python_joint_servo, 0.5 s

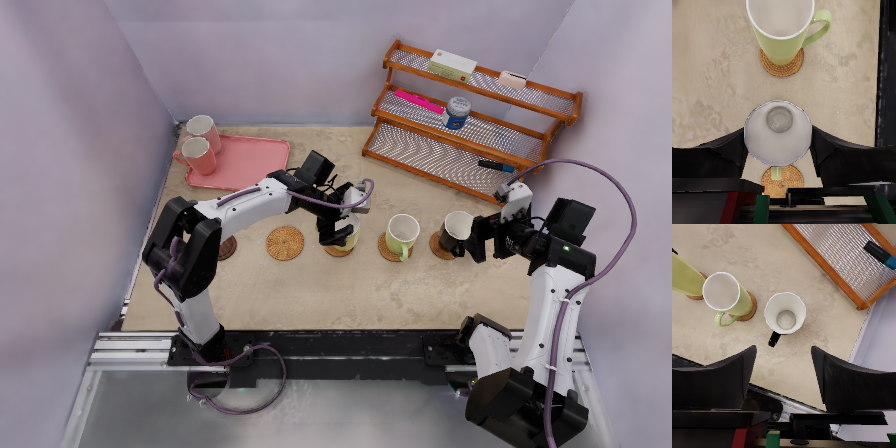R joints -30 50 46 -49 -36 -37, 226 -336 177, 71 26 -66, 34 -94 -1, 85. L joints -37 106 75 -30 35 44, 293 -14 96, -4 -70 -71, -100 3 2, 81. Camera -109 11 851, 48 -1 -88, 0 -100 0
right.servo_j([-0.517, 0.865, 0.800, -0.854, -0.629, -0.644])
right.gripper.move(0.085)
left.servo_j([-0.648, 1.851, 1.316, -0.519, 0.613, 0.776])
left.gripper.move(0.081)

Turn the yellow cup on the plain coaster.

right.gripper.move(0.086)
left.servo_j([-0.665, 1.729, 1.330, -0.514, 0.517, 0.598])
left.gripper.move(0.040)
